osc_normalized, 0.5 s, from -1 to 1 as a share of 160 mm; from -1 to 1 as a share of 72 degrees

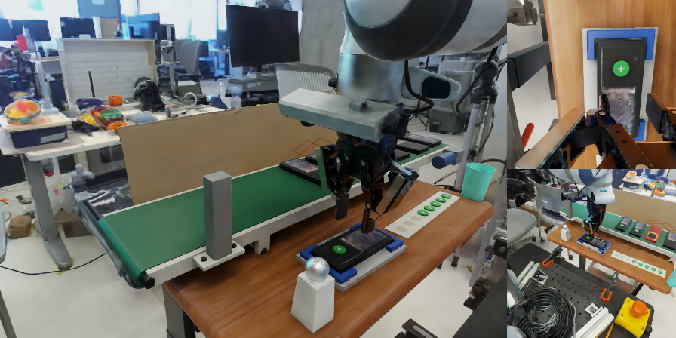R 494 67 63, 0 0 -100, 100 2 0, 41. Camera 251 422 295, 75 -55 -37, -59 -81 2

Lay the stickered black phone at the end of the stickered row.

[0.000, 0.006, -0.179, 0.001, -0.002, -0.003, -0.72]
